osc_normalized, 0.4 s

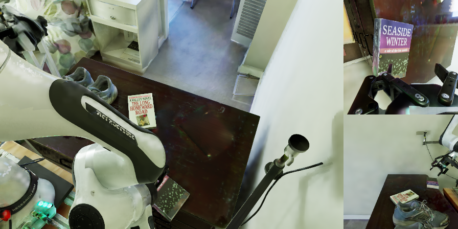R 218 -346 107, 56 -6 -83, 83 -3 56, 88. Camera 26 -483 806, 51 27 -82, 47 -88 0

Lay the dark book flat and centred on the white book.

[-0.189, -0.006, -0.325, -0.014, -0.262, -0.077, -1.00]
